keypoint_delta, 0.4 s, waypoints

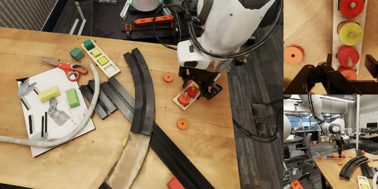R 177 498 269, 0 100 0, 67 -1 -74, 56. Camera 535, 0 89 45, 100 0 0

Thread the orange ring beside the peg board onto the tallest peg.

R506440506497500505503500498
